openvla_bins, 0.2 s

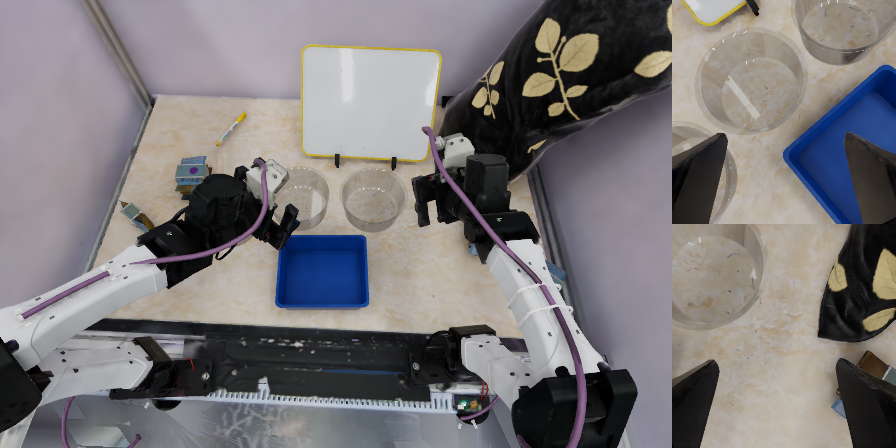R 212 -50 801, -19 -38 91, 95 -29 8, 87. L -115 -31 773, 54 -41 73, 77 60 -23, 87. Camera 864, 0 -49 -87

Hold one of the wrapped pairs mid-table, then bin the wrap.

142 131 133 114 130 104 255 141 132 126 138 124 153 255
